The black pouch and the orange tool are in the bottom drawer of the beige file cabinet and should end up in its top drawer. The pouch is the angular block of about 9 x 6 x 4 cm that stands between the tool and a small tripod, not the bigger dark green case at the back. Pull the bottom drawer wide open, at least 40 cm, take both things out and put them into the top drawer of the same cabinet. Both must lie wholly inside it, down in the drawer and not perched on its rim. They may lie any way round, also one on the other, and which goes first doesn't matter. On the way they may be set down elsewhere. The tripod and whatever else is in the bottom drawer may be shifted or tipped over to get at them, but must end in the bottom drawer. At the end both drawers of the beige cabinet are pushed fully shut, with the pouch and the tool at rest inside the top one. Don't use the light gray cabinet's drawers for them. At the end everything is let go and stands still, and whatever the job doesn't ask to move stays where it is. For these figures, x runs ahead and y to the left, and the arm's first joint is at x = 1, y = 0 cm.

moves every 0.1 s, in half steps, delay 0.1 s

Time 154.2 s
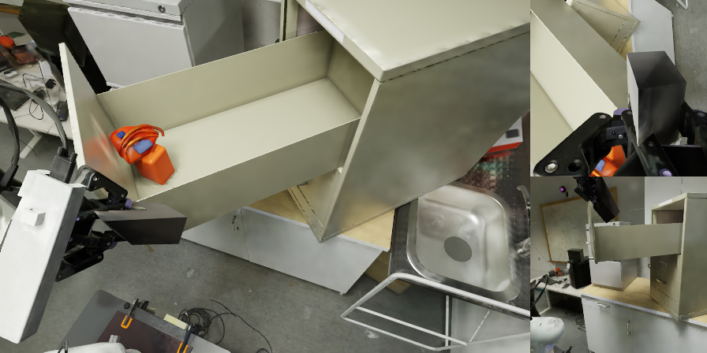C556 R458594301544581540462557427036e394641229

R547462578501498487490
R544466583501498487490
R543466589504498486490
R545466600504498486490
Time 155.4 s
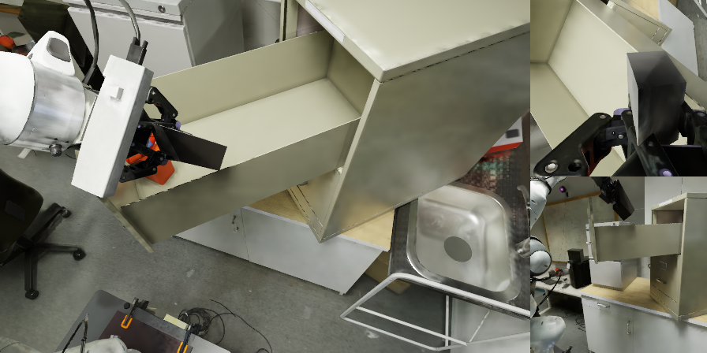C556 R468592332549578537462558428036e395636252

R480514582
R480530573498500511490
R475544565496500517490e493502555
R473560561492502523490
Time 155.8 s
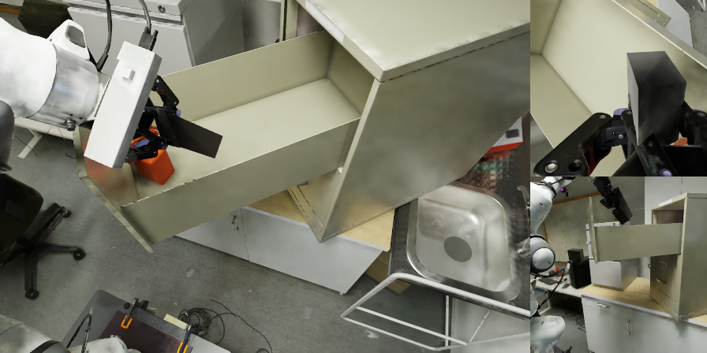C556 R464599342543583535457553427036e394636260

R471574545489504529490
R474584533486504534490
R479572522488504530490
R479572508487504532490
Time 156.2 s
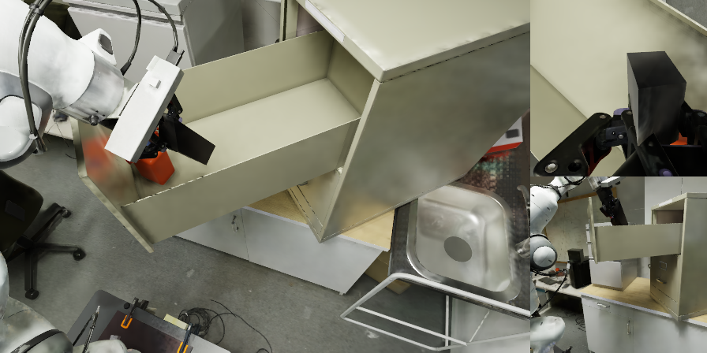C556 R460610346531591528449541424036e394637265

R474574495485504535490
R477556495489502529490
R473558490487502532490
R466560486486502536490
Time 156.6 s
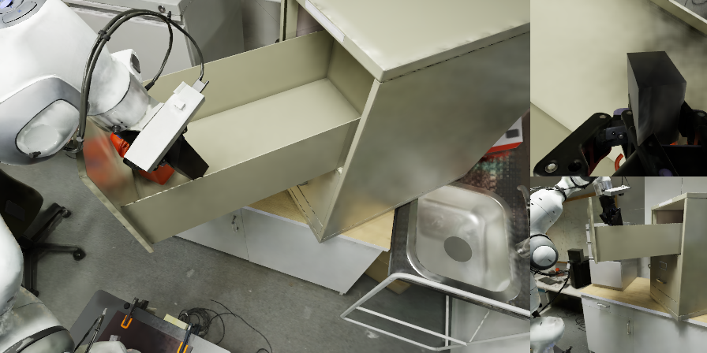C556 R455622343513597519441523422036e395637268

R473548490489502529490
R475544491490502527490
R472540492490500527490
R470538491490500527490
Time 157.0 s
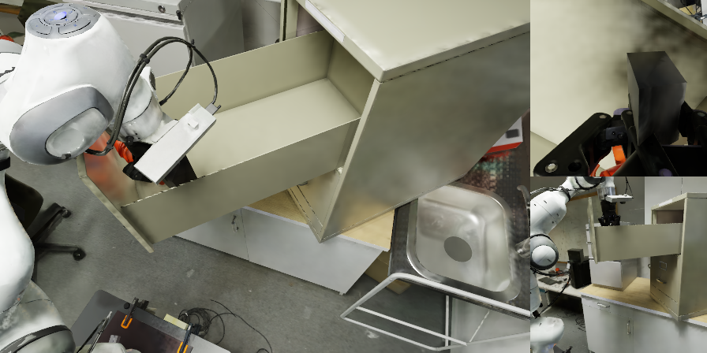C556 R451628340501599512439510422036e396638270

R482528495494500520490
R485524498495500516490
R484522499496500517490
R484522499496500517490
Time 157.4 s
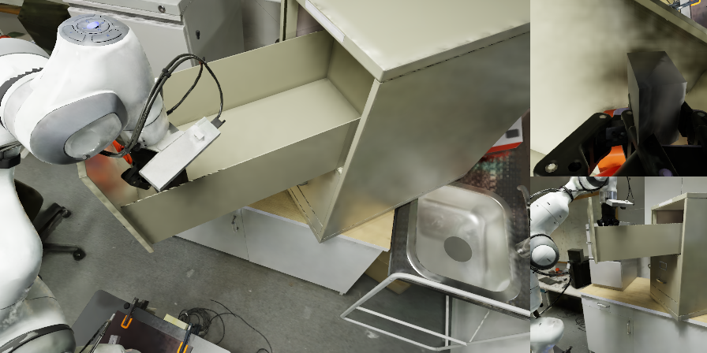C556 R448632338492599507438501422036e397638272

R487520499496500517490
R492516502499500513490
R493516503500500512490
R492514502500500512490
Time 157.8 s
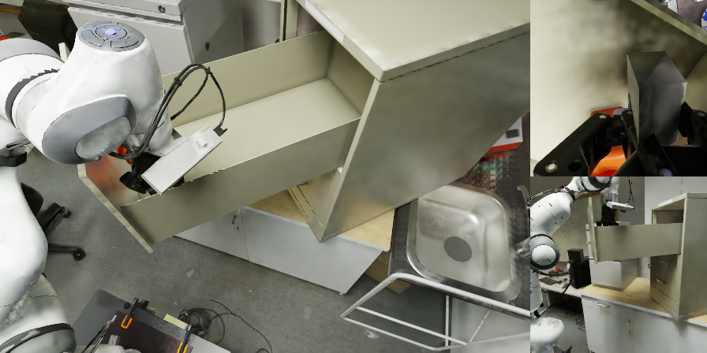C556 R446634336486599504438494422036e397638273

R487516501499500513490
R489514502499500513490
R494512506501500510490
R497510508502500508490
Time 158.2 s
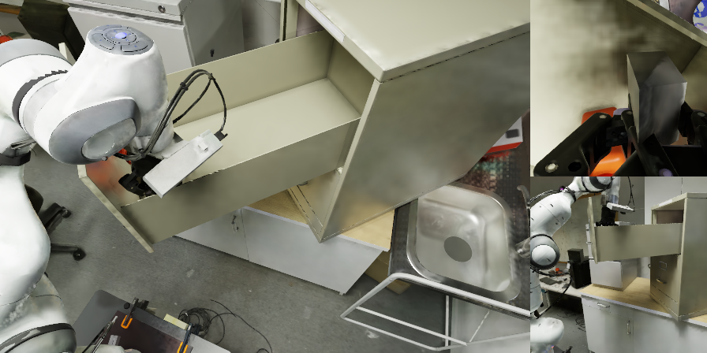C556 R445635336483598502438490422036e397639273

R499506509504500505539
R499506509504498505539
R500504507504498505539
R500504507504500505531
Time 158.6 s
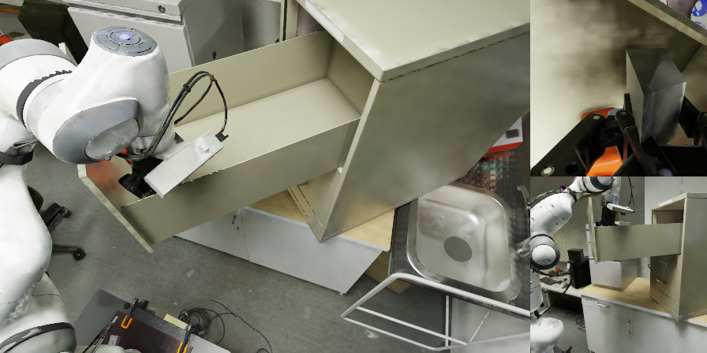C556 R444636336481598502438490422057e397639273

R502504504502500504522
R504504505502500501513
R502502504
R501502506
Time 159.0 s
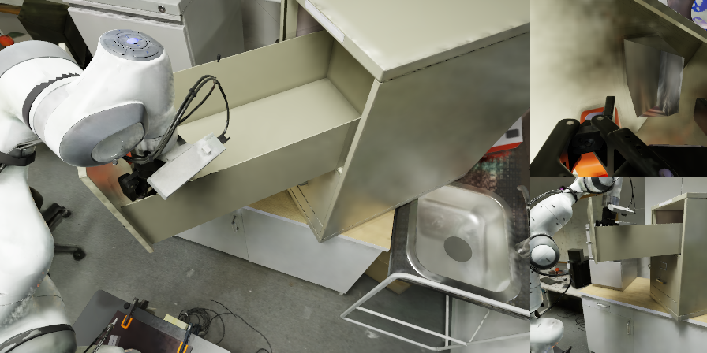C556 R444636336480598502438489422075e397639273

R501500506
R502500504
R501498503
hold
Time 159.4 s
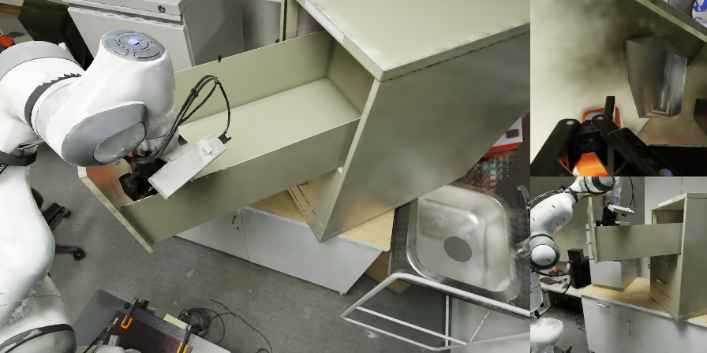C556 R445636336480598503438490422075e397639273

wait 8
R506478499509504494500
R514456497518506487500
R521436497526510481500
R525426495530514479500
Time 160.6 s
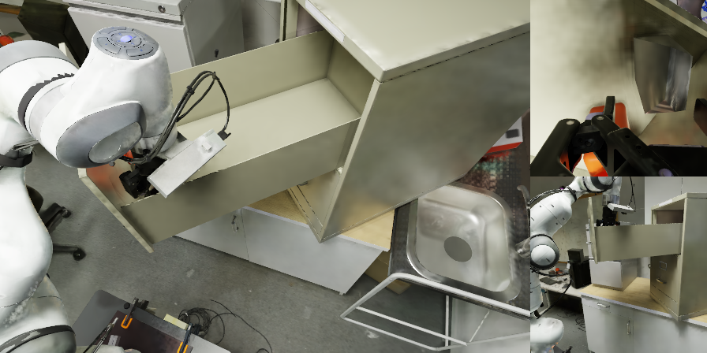C556 R447632338485598510437498422075e397638271

R533420497531516477500
R538420500531518477500
R547418504532520476500
R555416507534522472500
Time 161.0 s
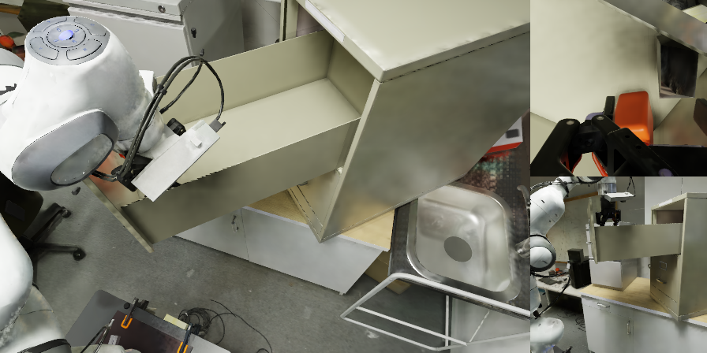C556 R452620339498596529433520429075e397637265

R561410501534524472500
R564406493536524473500
R563422469531522477460
R560438451526520481460
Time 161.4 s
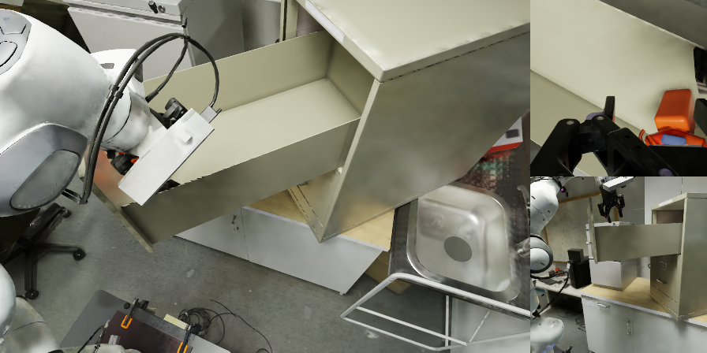C556 R462605339517587546430544443073e397637259

R554456442521518485460
R537476427516516489460
R524490414513516491460
R510500407509514494460
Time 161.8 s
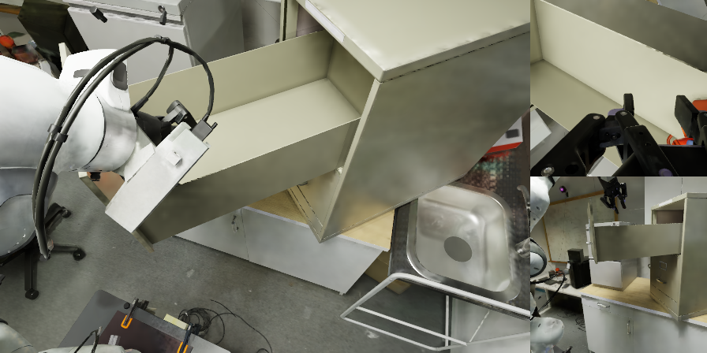C556 R469596329529580553430555455035e395637248

R502508430505510496465
R487514432502510497474
R474518433499514494484
R463520424498516492493
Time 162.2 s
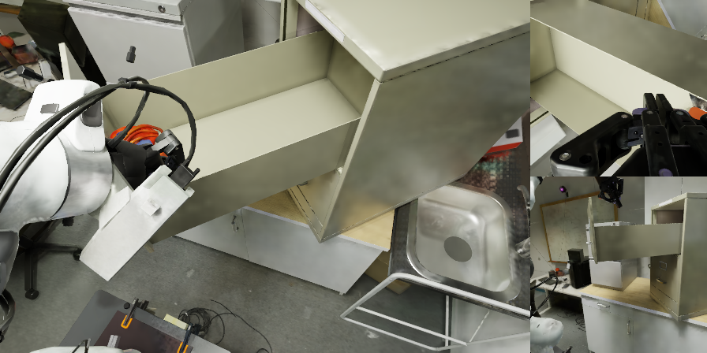C556 R468595317534577554429558461000e392638236

R469520440497514493500
R460522441497514493500
R452528441495516492500
R442530439495518490500
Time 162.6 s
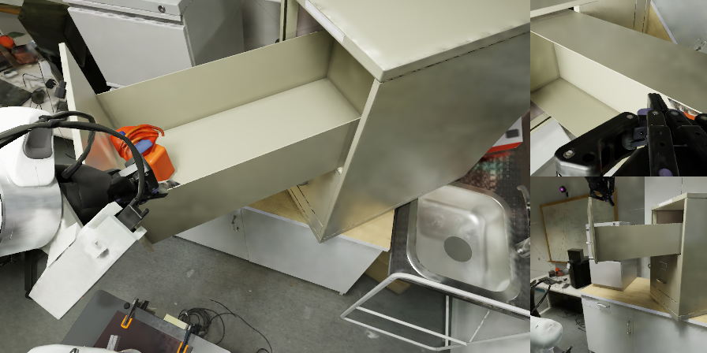C556 R461594308539576552429561465000e387641226

R453528451495516492500
R448532452496518491500
R446536451495520490500
R435538449494522487500
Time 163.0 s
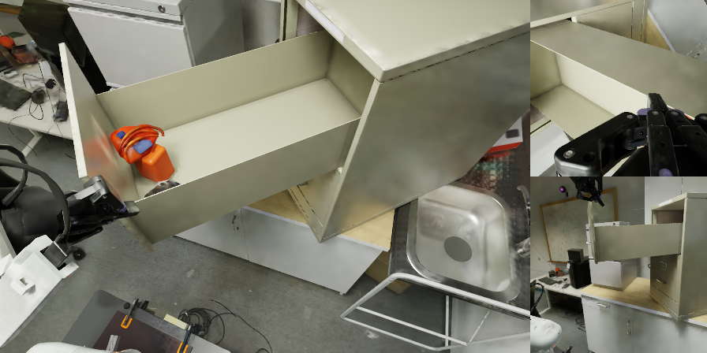C556 R450596301546574549429564470000e379645217

R450534459495518490500
R447538461493520488500e435536453
R443544463494522487500e431540456
R434546465493526486500
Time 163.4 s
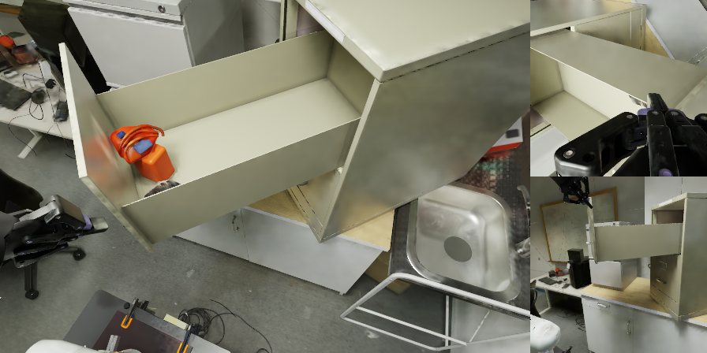C556 R439598296553572545431567474000e372649211

R450540470494522487500
R450544482494524484500
R449552494494526484500
R442556506493528481500
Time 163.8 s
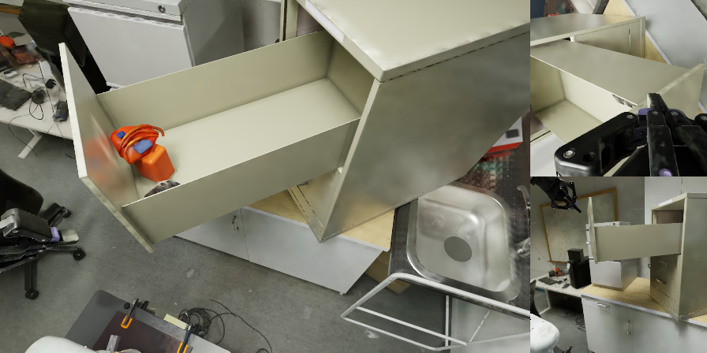C556 R429602295560570540432571478000e364653207

R462546504494524484500
R477548521493522481500
R491550537493522481500
R493554555493524481500
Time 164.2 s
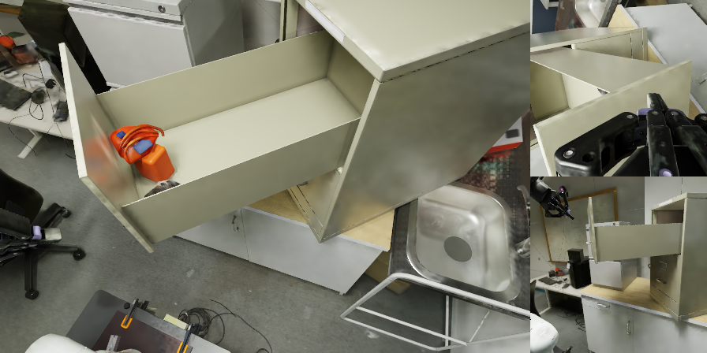C556 R421608299568565533436575482000e358656206

R501544543493522486500
R510540544494520487500
R519532541494518487500
R522530543496516488500
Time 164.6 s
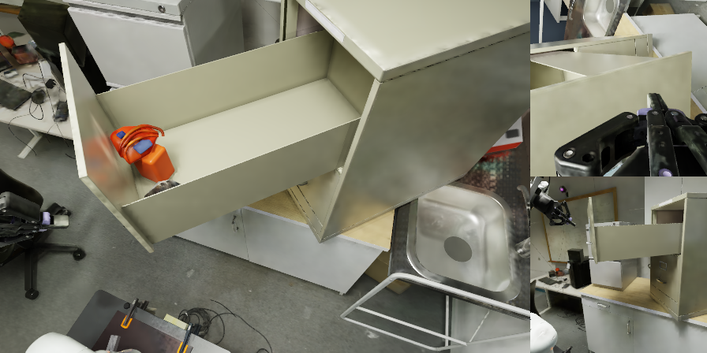C556 R418614308574562527440578485000e355657207

R523528538495516490500
R522520526495514492500
R523514520495512492500
R524510515495510492500
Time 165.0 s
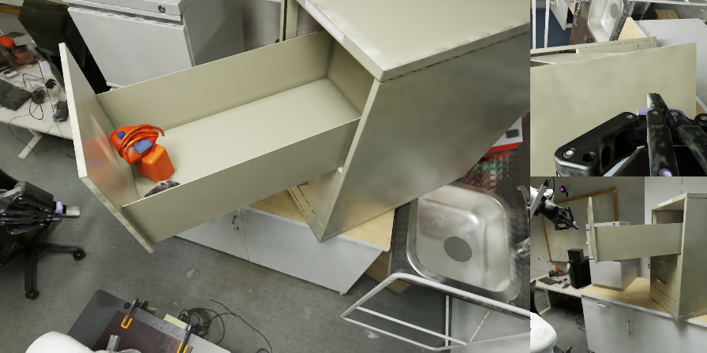C556 R419617314576560524441580486000e353656209

R524510515497510493500
R522510514497510493500
R522510514497510493500
R522510514495510492500
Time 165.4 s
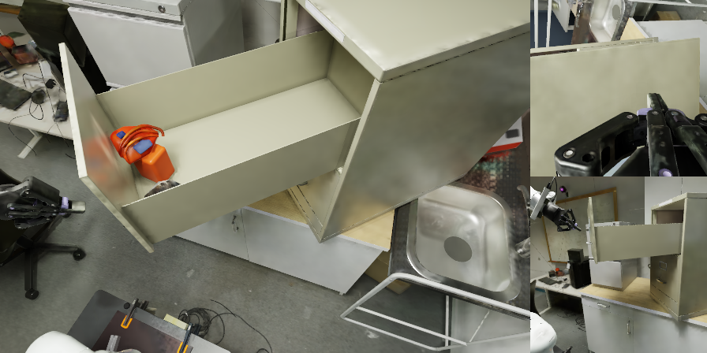C556 R419618316577560523442580486000e353655211

R522510514495510492500
R521508508497510493500
R519506503497510493500
R518502497498508496500
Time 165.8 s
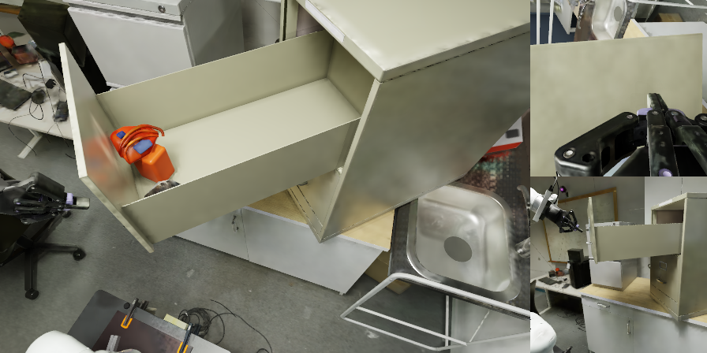C556 R420620319578559521443581486000e353654212

R518500495498508496500
R518500495498508496500
R518500495498508496500
R517502496498506496500
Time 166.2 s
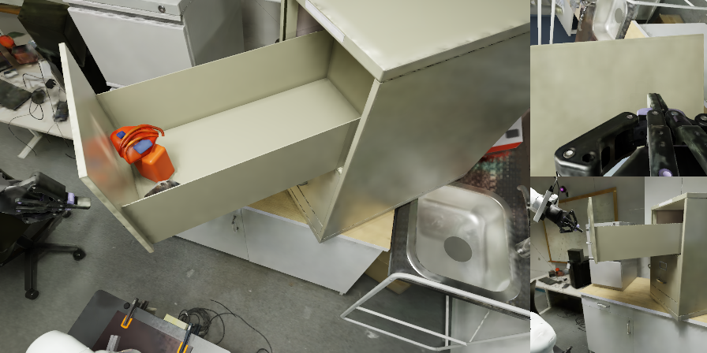C556 R421619318579558519443581487000e352654212

R510502499
R504502500
hold
hold
